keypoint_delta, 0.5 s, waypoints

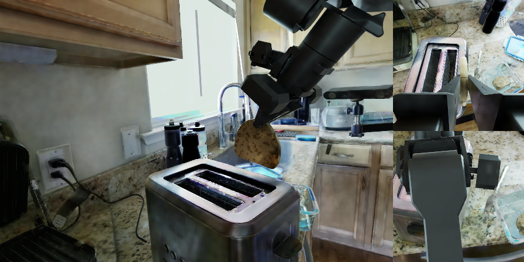R 116 61 393, -45 75 48, 72 -1 69, 10. Camera 367, -1 18 98, 100 6 0

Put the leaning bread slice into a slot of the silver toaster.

R477505470506499509502499501
